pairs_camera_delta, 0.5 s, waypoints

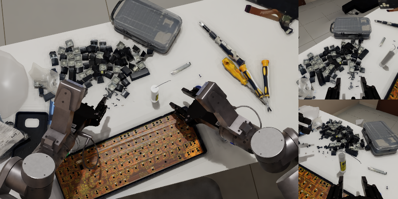R 75 0 1045, -67 -39 64, 63 -74 21, 38. L -129 -3 1013, 34 -57 75, 91 39 -12, 42. Camera 1076, 0 -27 -96

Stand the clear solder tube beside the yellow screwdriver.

R: position x=-24 y=+14 z=+8 rotation rx=+0.7 ry=-1.3 rz=-3.9 grip=-1 | L: position x=+35 y=+4 z=+2 rotation rx=+1.0 ry=+1.9 rz=+7.3 grip=-8
